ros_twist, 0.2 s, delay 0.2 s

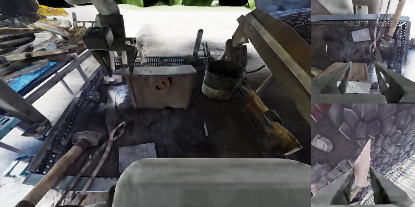R 395 -673 824, 30 -40 -87, 55 -67 50, 39. L 353 167 802, -27 0 -96, 0 100 0, 60. Base. Camera 66 60 977, 68 1 -73, 1 -100 -1

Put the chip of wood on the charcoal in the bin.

right_twist: {linear: {x: -0.003, y: -0.022, z: -0.030}, angular: {x: 0.00, y: -0.01, z: -0.01}}
right_gripper: {position: 0.000}
left_twist: {linear: {x: 0.000, y: 0.000, z: 0.000}, angular: {x: 0.00, y: 0.00, z: 0.00}}
left_gripper: {position: 0.060}
cmd_vel: {linear: {x: 0.000, y: 0.000}, angular: {z: 0.00}}
